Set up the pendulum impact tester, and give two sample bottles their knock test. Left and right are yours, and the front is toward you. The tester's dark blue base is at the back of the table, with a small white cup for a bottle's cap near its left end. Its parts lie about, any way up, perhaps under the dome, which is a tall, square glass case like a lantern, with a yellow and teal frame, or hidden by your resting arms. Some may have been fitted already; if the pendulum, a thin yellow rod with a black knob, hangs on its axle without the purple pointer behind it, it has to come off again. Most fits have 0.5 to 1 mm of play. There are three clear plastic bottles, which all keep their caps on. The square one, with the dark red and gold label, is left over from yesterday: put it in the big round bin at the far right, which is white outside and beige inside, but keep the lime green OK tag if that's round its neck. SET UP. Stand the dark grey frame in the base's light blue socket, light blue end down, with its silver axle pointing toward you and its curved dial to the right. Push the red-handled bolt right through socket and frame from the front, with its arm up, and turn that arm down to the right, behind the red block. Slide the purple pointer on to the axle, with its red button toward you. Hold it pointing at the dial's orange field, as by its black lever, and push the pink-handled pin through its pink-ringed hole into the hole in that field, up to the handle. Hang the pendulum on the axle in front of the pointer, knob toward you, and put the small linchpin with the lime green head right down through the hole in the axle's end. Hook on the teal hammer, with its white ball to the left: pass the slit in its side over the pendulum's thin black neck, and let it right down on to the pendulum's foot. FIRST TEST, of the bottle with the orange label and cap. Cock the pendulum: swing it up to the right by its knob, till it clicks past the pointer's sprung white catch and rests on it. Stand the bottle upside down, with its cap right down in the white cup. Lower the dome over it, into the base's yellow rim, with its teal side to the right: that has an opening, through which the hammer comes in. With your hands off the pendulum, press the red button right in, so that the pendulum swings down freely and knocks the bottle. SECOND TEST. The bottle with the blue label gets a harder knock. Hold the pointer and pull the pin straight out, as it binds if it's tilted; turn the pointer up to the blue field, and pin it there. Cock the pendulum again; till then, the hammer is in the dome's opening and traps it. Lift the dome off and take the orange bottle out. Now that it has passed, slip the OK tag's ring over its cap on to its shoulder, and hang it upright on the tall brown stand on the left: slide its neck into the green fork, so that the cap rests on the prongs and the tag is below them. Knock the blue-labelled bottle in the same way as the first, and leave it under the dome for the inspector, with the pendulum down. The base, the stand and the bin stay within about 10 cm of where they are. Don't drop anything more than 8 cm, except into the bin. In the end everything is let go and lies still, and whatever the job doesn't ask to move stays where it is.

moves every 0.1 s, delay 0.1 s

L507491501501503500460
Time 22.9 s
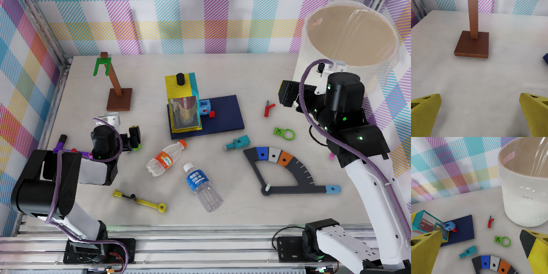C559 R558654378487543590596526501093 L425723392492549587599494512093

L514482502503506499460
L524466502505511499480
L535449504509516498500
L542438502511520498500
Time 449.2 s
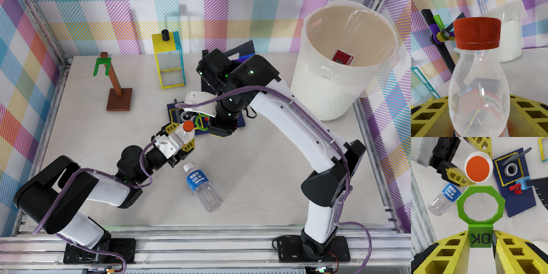C559 R505672360475595517515487598025 L487693371570501571568528432050

R478496505504486503490
R479496505504487504490
R484494503503490504490
R488494503503493505490
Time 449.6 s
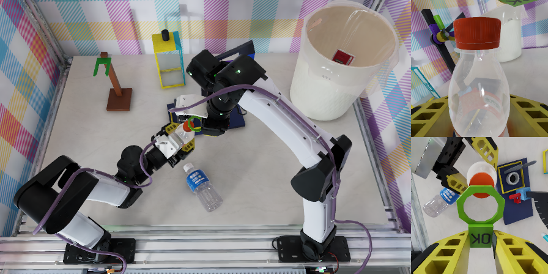C559 R502674361476596515505486599025 L487693371570501571568528432050

R488494503503495506490
R488496503503495506490
R488499504503496506490
R488500504503496506490
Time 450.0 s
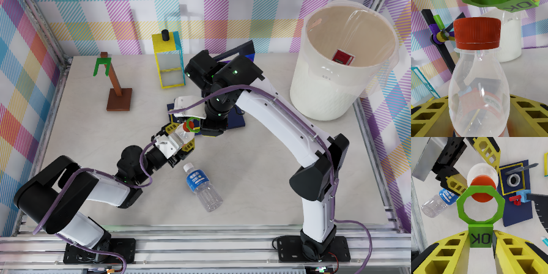C559 R501676361476596515504486599025 L487693371570501571568528432050

R488499504503496506490
R488494504503496507490
R489491503503496507490
R490490502503496507490
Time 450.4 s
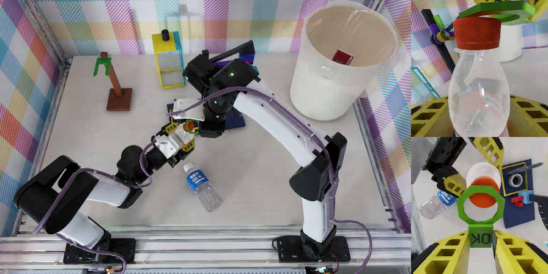C559 R500678362476596514504486599025 L487693371570501571568528432050

R491491502503496507490
R491491502503496506490
R492490501503496506490
R493490501502497506490
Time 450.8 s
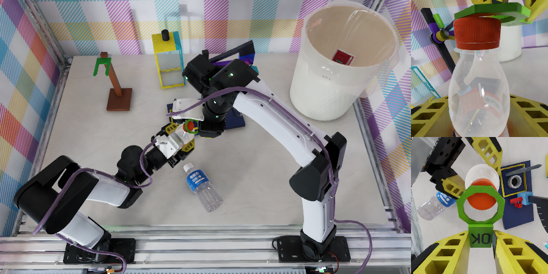C559 R499678363475596515502485599025 L487694371570502571568528432050

R494490499501498505490
R497491498501498504490
R499492499501499503490
R500492499
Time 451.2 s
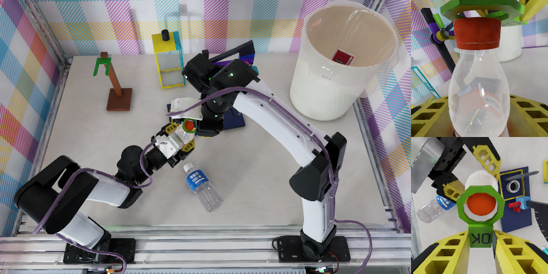C559 R498678363472595515500485599025 L487694371570502571568528432050

R501493499
R501495500
R501498500
hold
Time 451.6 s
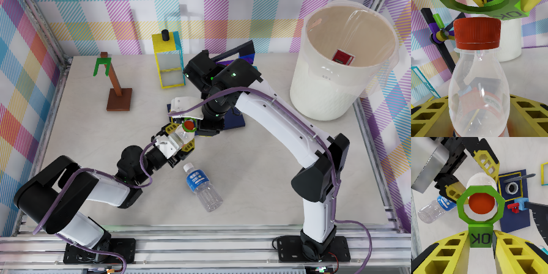C559 R498676362470594516500484599025 L487694371570502571568528432050

hold
R499502501
R499504502
R498507502
R497509502500501499490
R498512502
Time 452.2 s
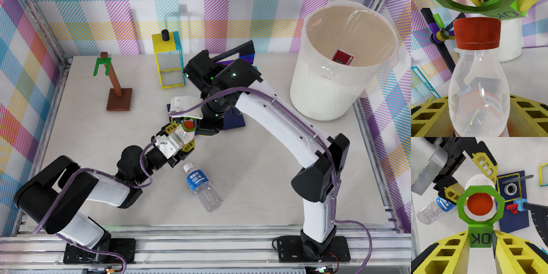C559 R497677363470594516501483599025 L487694371570502571568528432050

R498513502499501497490
R499513501498501497490
R499511501499501497490
R499511501499501497490
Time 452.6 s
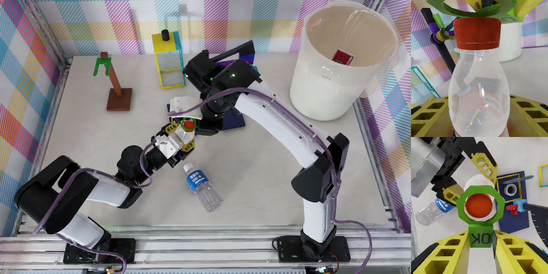C559 R496677363469594517501483598025 L487694371570502571568528432050

R499511501499501497490
R499511501499501497490
R499511501498501497490
R500511501498501497490
R500511501498502497490
R500511501499501497490
R500509502499501498490
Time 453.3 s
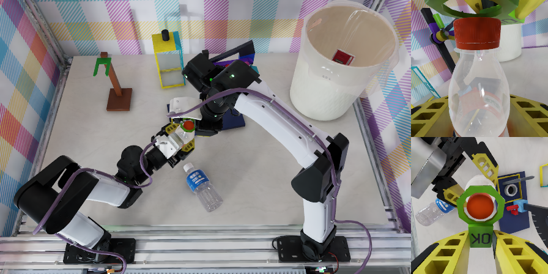C559 R496678363470594516500483599025 L487694371570502571568528432050

R500507502
R500505502
R500505502
R500504501 L500498500
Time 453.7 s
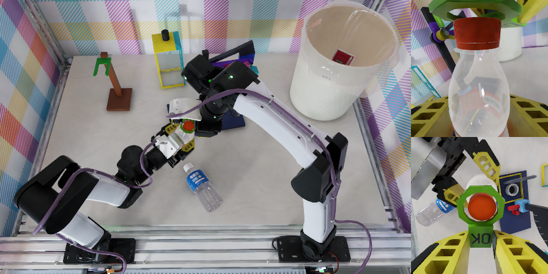C559 R496678363470594516501484599025 L486694371570502572568528432050

R500504501 L500498500
R500503501 L500497500
R500502500 L500496500
L501496500
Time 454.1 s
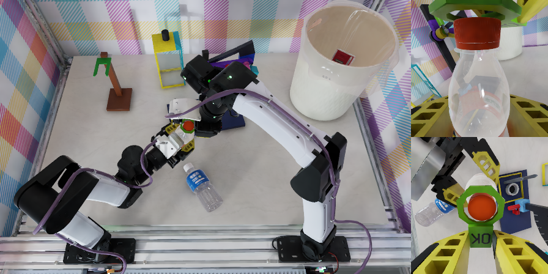C559 R496679363471594516501484599025 L486695371570504572568528432050

L501495499
L501495499
R501502502 L500495500
R502502503 L500495500
R503502504498500499490 L501495500
R503503505 L501496499
R501504503 L501495499
R501504501 L501493499503501498500
R501502501 L501491499503501497500
R501502501 L501491499503501497500
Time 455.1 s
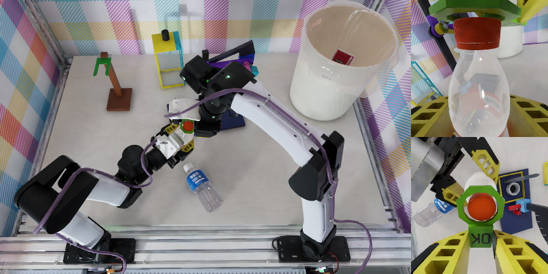C559 R496680364472595515501484599025 L486696371569505572568527432050

R501502501 L501491500503501497500
R501502501 L501491499503501497500
R501502501 L501491499503501498500
R501502501 L501491499503501498500
R501502501 L501492499503501498500
R501502501 L501492499503501498500
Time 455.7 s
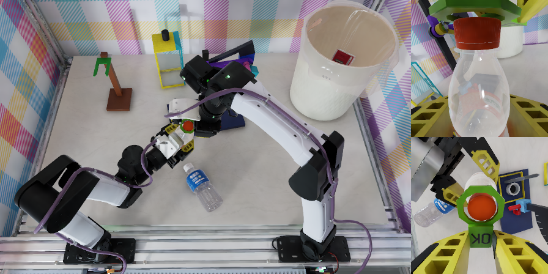C559 R496680364471595515501485599025 L486696371569505572569527433050

R502502501 L501492499503501498500
R502502500 L502492499503501498500
R502502500 L502492499502501498500
R502502500 L501493499502501498500
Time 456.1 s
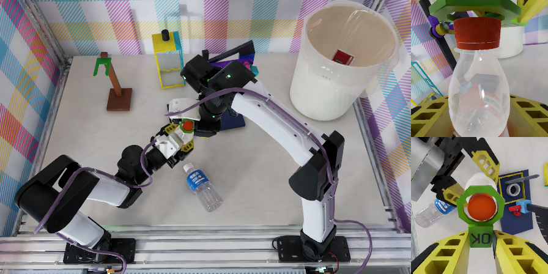C559 R496680364470594514501485599025 L486696371569505572569527432050

R502502500 L501493499502501498500
R502502501 L501493499502501498500
R502502501 L501493499503501498500
R502502500 L501493499503501498500
R503503501 L501493499503501498500
R505504502 L501493500503501498500
R503503501 L501493500503500498500
R502503500 L501492500503500498500
R501502501 L501492500503500498500
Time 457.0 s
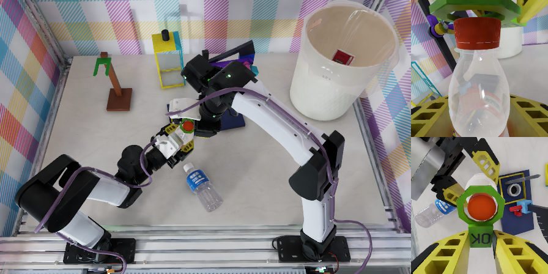C559 R496680364470594514501486599025 L486696371570505572568527432050

R501502503 L501492500503500499500
R502502503 L501492500503500499500
R504502502 L501492500503500498500
R503504502 L501492500503500498500
R501506502 L501492500503500498500
R501506502 L501492500503500499500
R501506502 L501492500503500498500
R501506502 L500492500503500498500
R501506502 L500492500503500498500
R501506502 L500492500503500498500
R501506502 L500492500503500498500
R501506502 L500492500503500498500
R501506502 L500492500503500498500
R501505502 L500492500503500498500
R501506502 L500492500503500498500
R501506502 L500492500503500498500
R501505502 L500492500503500498500
R501506502 L500492500503500498500
R501505500 L500492500503500498500
R502505498501500498490 L501491500503500498500
R502504497502501498490 L500492500503500498500
R502503495502501498490 L500491500503500498500
R501502497502501498490 L500491500503500498500
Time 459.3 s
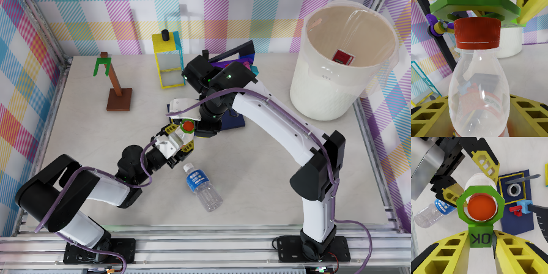C559 R496681364469594514501485599025 L486696371570505572568527432050

R500501499501501497490 L500491500503500498500
R501501501501501497490 L500491500503500498500
R502501502501501497490 L500491500503500498500
R504501501501501497490 L500491500503500498500
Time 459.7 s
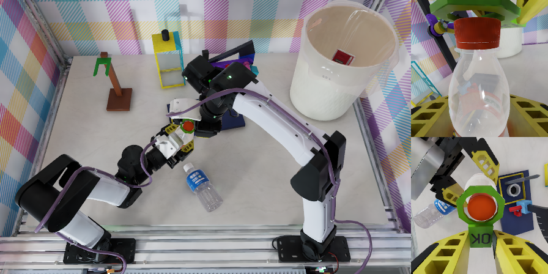C559 R496681364469594514501485599025 L486696371570505572568527432050

R505502500501501497490 L500491500503500498500
R504502499501501497490 L500491500503500498500
R503502497501501497490 L500491500503500498500
R502504498501501497490 L500491500503500498500
R502505500501501497490 L500491500503500498500
R502505500501501497490 L500491500503500498500
R502505500501501497490 L500491500503500498500
R502505500501501497490 L500491500503500498500
R502505500501501497490 L500491500503500498500
R502505500501501497490 L500491500503500498500
R502505500501501497490 L500492500503500498500
R502505500501501497490 L500492500503500498500
R502505500501501497490 L500492500503500498500
R502505500501501497490 L500492500503500498500
R502504500501501497490 L500492500503500498500
R502505500501501497490 L500492500503500498500
R502505500501501497490 L500492500503500498500
R502504500501501497490 L500492500503500498500
R503504498 L500492500503500498500
R504504496500500498490 L500492500503500498500
R503504496 L500492500503500498500
R501503496 L500492500503500498500
R500503497 L500492500503500498500
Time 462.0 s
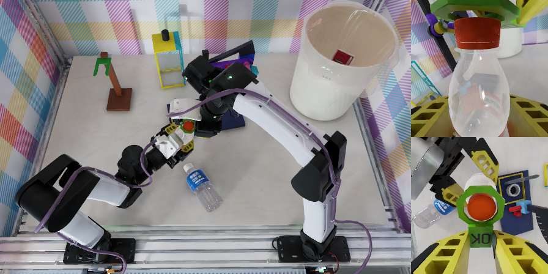C559 R496681364469594515501485599025 L486696371570505572568527432050

R500502498 L500492500503500498500
R501502500 L500492500503500498500
R501502501 L500492500503500498500
R503503501 L500493500503500498500
R504505500 L501493500503500499500
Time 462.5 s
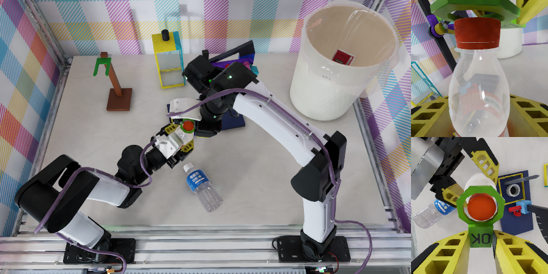C559 R496681364469594515501485599025 L486696371570505572568527432050

R503505497 L501493500503500499500
R503505495 L500493500503500499500
R501506496 L500493500503500499500
R500506497 L500493500503500498500
R501506498 L500492500503500498500
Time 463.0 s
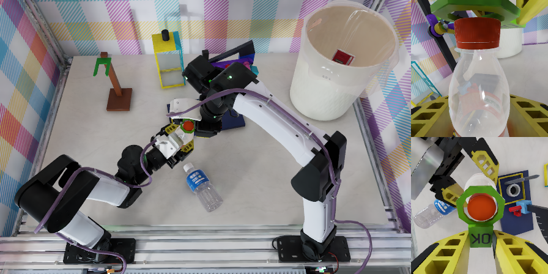C559 R496681364469594515501485599025 L486696371570505572568527432050

R501506499 L500492500503500498500
R502506499 L500493500503500498500
R501506499 L500492500503500498500
R501506498 L501492500503500498500
R501506498 L500492500503500498500
R501506498 L500492500503500498500
R502506499 L500492500503500498500
R502506499 L500492500503500498500
R501506499 L500492500503500498500
R501506498 L500492500503500498500
R501506498 L500492500503500498500
R501506498 L500492500503500498500
R503506499 L500492500503500498500
R505505499499500499490 L500492500503500498500
R506505499 L500492500503500498500
R506505497499499500490 L500492500503500498500
R505504496 L500492500503500498500
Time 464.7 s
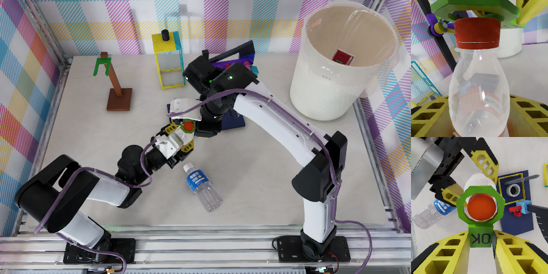C559 R496681364468594515501485599025 L486696371570506572568527432050

R503504495 L500492500503500498500
R502503496 L500492500503500498500
R501502498499499497490 L500492500503500498500
R501502499499499497490 L500492500503500498500
R501502500 L500492500503500498500
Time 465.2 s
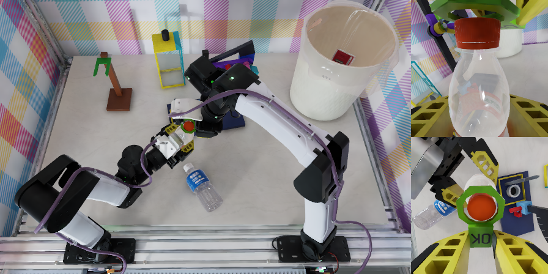C559 R496681364468594514501486599025 L486696371570505572568527432050

R503503501 L500492500503500498500
R504503502 L500492500503500498500
R505504501 L500492500503500498500
R506504499 L500492500503500498500
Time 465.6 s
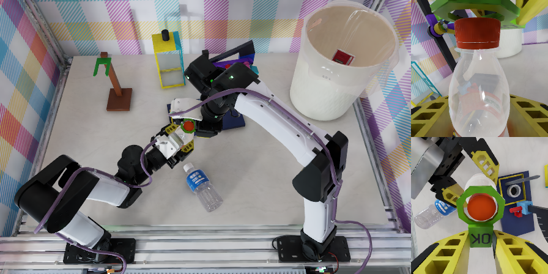C559 R496681364467594513501486599025 L486696371570505572568527432050

R504505499 L500492500503500498500
R502506498 L500492500503500498500
R502506499 L500492500503500498500
R502506499 L500492500503500498500
R502506499 L500492500503500498500
R502506499 L500492500503500498500
R502506499 L500493500503500498500
R502506498 L500492500503500498500
R502506499 L500492500503500498500
R502506498 L500493500503500498500
R502506498 L500492500503500498500
R502506498 L500492500503500498500
R502506498 L500492500503500498500
R502506498 L500492500503500498500
R502506498 L500492500503500498500
R504506498 L500493500503500498500
R506506497500500498490 L500493500503500498500
R507506497 L500492500503500498500
R508505496501500498490 L500492500503500498500
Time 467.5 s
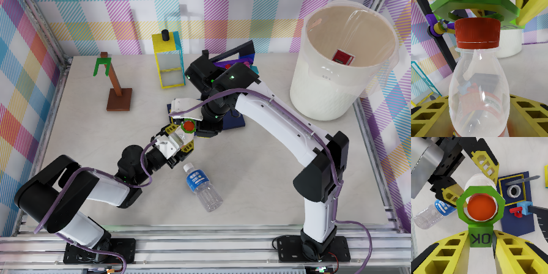C559 R496681364467593514501486599025 L486696371570506572568527432050

R506504496 L500492500503500498500
R504504495 L500492500503500498500
R503503496499500497490 L500492501503500497500
R502503497499500497490 L500492501503500497500
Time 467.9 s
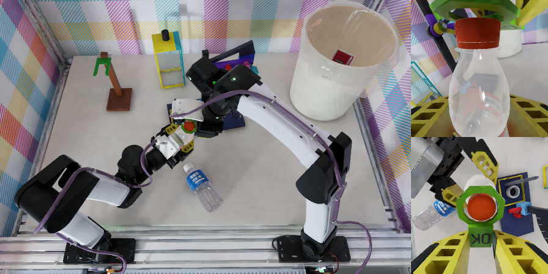C559 R496681364466593515501485599025 L486696371570506572568527432050

R502502499499500497490 L500492501503500498500
R501502501499500497490 L500492501503500498500
R503502501499500497490 L500492501503500498500
R505503501 L500492501503500498500
R506503501 L500492500503500498500
R507504501 L500492500503500498500
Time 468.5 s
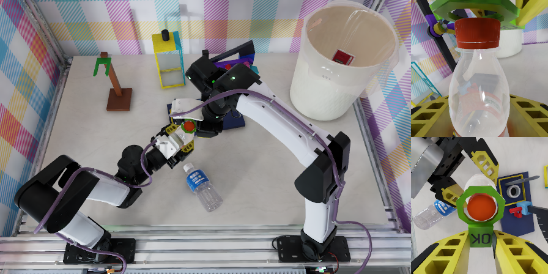C559 R496681364466593514501486599025 L486696371570505572568527432050

R507505498 L500492500503500498500
R508505496 L500492500503500498500
R506505498 L500492500503500498500
R503506499500500497490 L500492500503500497500
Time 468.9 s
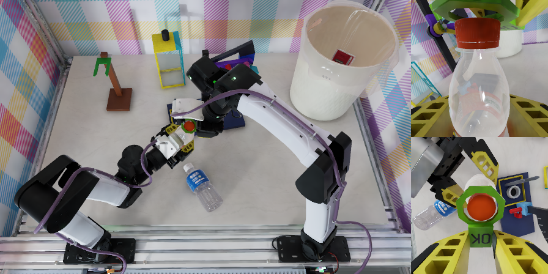C559 R496681364465593514501485599025 L486696371570506571568527432050

R503506499500500496490 L500492500503500497500
R504506498500500496490 L500492500503500498500
R504506499500500496490 L500492500503500497500
R504506499500500496490 L500492500503500497500
R504506498500500496490 L500492500503500498500
R503506498500500496490 L500491500503500498500
R503506498500500496490 L500491500503500497500
R504506499500500496490 L500492500503500498500
R504506499500501496490 L500491500503500498500
R504506499500501496490 L500491500503500498500
R504506499500500496490 L500491501503500498500
R504506499500500496490 L500491500503500498500
R504506499500500496490 L500491500503500498500
R504500498499500496490 L500492500503500498500
R504494497499499496490 L500492500503500498500
R504489496498499496490 L500492500503500498500
R504486496498499496490 L499494500
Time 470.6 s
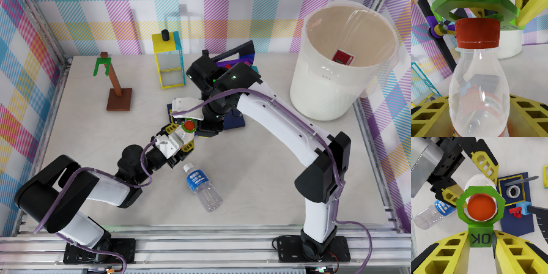C559 R496680364466593513501486599025 L486695371570503572568527432050

R504493496499499497490 L499498499
R503501497499499497490 L499502499
R503503497500499497490 L498505498
R504503497500499497490 L499505498
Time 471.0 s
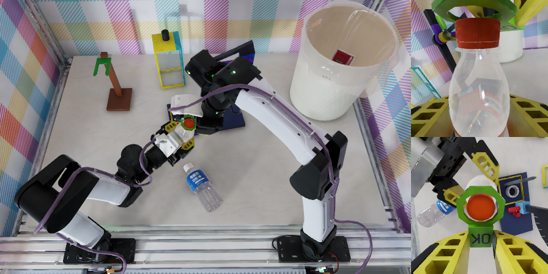C559 R496678364467594513501487599025 L486693371570501571569528433050

R504503497500499497490 L499505498
R503503497 L498505498
R503503497 L498504499
R503503497 L499505499
R504503498 L499504498
R504503498 L499504499
R503503497 L499504499
R503503497 L499504499
R503503498 L499504499
R504501499 L498505500
R503493499 L496521505493496504500
R503491499 L495523506492495505500
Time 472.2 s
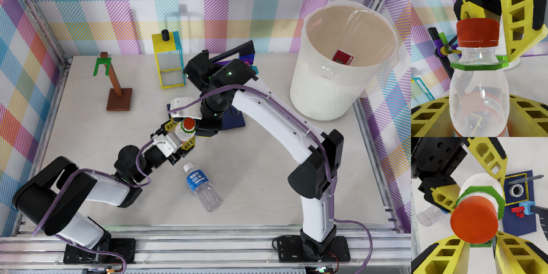C559 R496681364469595510499489599025 L488688370573494568567529432050

R503491500 L495523506492495505500
R504491500502500501530 L495523505492496505500
R503492500502500501530 L496523505492496505500
R502492499502500501524 L496522505493496505500
R499491498 L497522504493497505500
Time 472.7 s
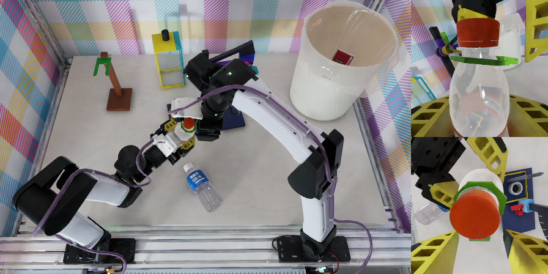C559 R498681364472595512500487599053 L487688370571494570569529433050

R498491498501500503500 L498521502493499504500
R498491498500500504500 L499518501494500504500
R498491498500500504500 L500512500496500503500
R498492499501500503500 L500505500
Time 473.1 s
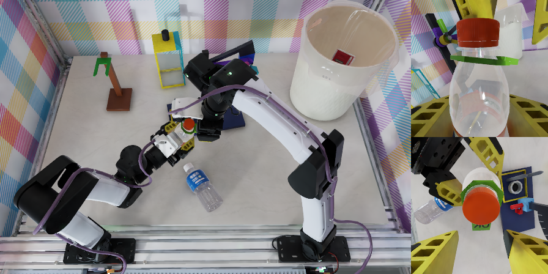C559 R498681364471595512500487599054 L486693371570501571568528432050

R497494499
R497496499
R498499500 L500498500
hold
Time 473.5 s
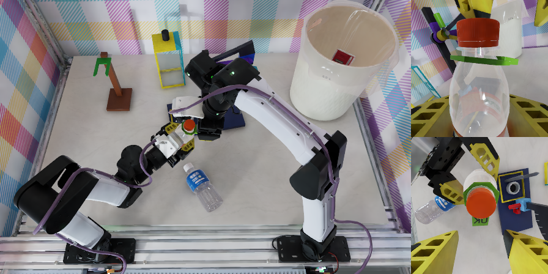C559 R498679364470595513500486599054 L486694371570502571568527432050

L500498500
hold
L500498499
L501498499
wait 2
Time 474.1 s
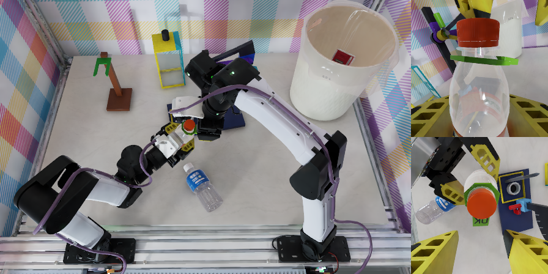C559 R498679364470595513500486599054 L486694371570502571568527432050

L500498500
R502492499 L487498503500499497500
R505484498 L473498506499498496500
R507478497500499502500 L463496511499497494500
R509480495498499503500 L461489515500497491500
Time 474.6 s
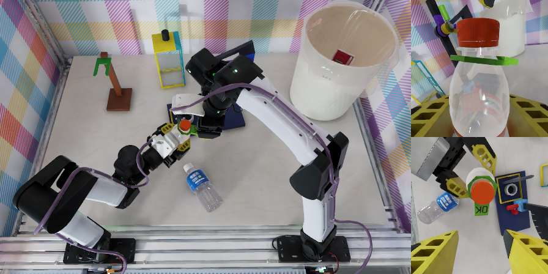C559 R497673364467593515500484599054 L479697373566506575572526435050

R511485494497499503500 L466483515501499488500
R515487495498500506500 L469482516502501488500
R518487495500501510500 L471485519501502489500
R519489496502502512500 L472486521500502489500
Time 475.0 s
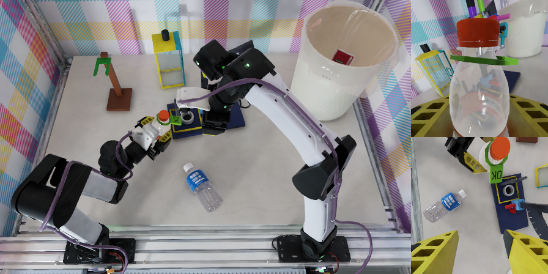C559 R502668362462592513503487599054 L465696380560502580578519440050

R509494501503501510500 L485483515502503491500
R504500506504501512500 L485480518504503491500
R503508509504502513500 L482482521503502492500
R509512510505504514500 L472483529503500491500
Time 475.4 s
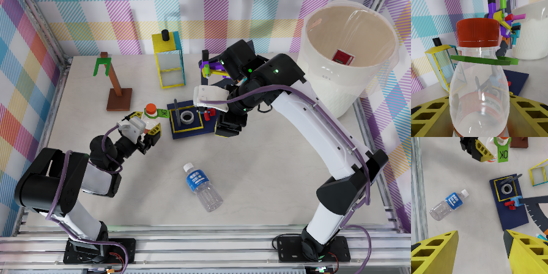C559 R509667359454587515508487599054 L457696386559500581580513442050

R503503511506503512500 L481483521503501493500
R501498512508503514500 L481486519503502493500
R502499512507504516500 L479488520503502493500
R510506511506506516500 L470489527502500493500
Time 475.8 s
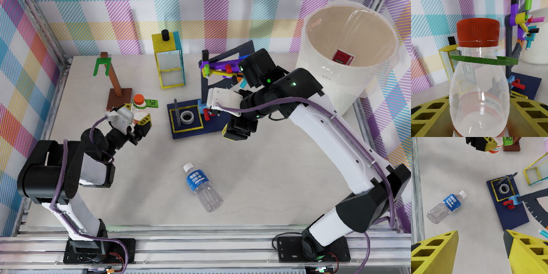C559 R513669359445581521514484598054 L449695393556497583583508445050

R505502511505504513500 L478489520502501494500
R503499512506504514500 L478488517503502495500
R503500512506505515500 L475492517502502495500
R510506510505506516500 L466495522501500494500
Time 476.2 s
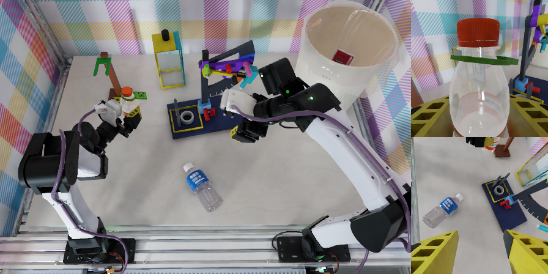C559 R518670360438573527521482596054 L440695400553495585585504447050

R505501510504505513500 L476494516501501495500
R505498510506504515500 L476494514502501495500
R506499511506505516500 L474495514502502495500
R512504510505506517500 L466497517502500495500
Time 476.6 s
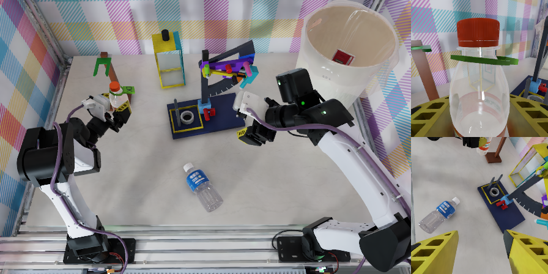C559 R523671360431564534530482594054 L430696405550494586586501449050

R516501510507507520500 L466497520501500496500
R518500510508507522500 L472497521501501496500
R522500509509508524500 L484495516501503497500
R522497509510507525500 L493497509500503497500
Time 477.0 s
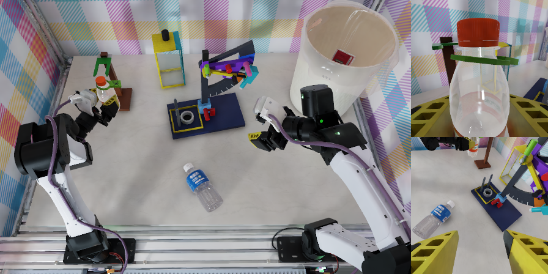C559 R532674360426550545543485589054 L420696412548491588588499452050

R522496509511507526500 L498499503499503498500
R522494508511506526500 L499499502500502498500
R523494507511506525500 L498499502
R521492506511505523500 L498499503
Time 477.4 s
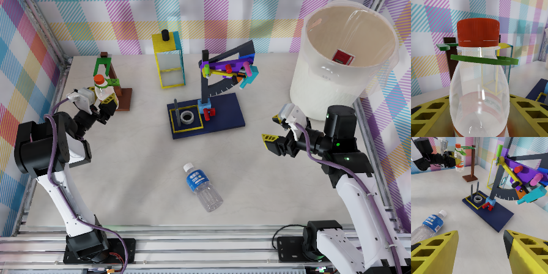C559 R541677362423528557558492581054 L420696412549492587587498451050

R514490504510503518500 L498497502
R511489503509501515500 L498496502
R511490503509501513500 L498497500
R513495502507502512500
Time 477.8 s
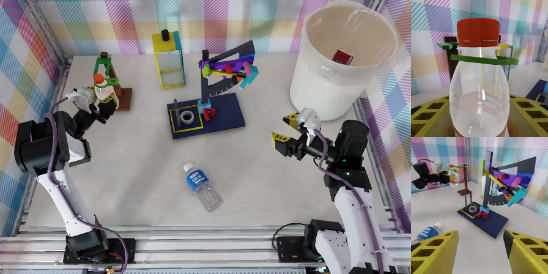C559 R546676363423512563563497578054 L420696412549491586587497450050

R511497501506502510500
R508495501506502508500
R507495501506502507500
R508498501505502507500
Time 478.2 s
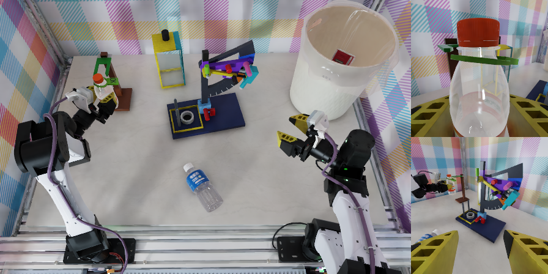C559 R549675363424502565565500576054 L420695412549490586587497450050

R510501502504503507500
R510502502503503507500
R507501502502502505500
R504502502502501503500
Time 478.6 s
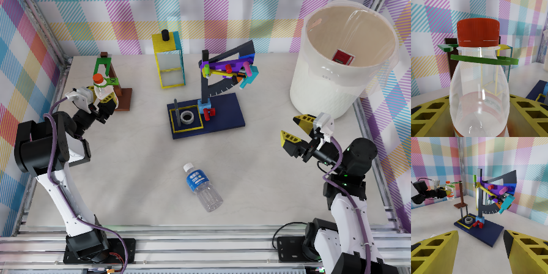C559 R552675363426496567567501574054 L420695412549490586587497450050

R502502502
R502504502
R502506502
R503508502
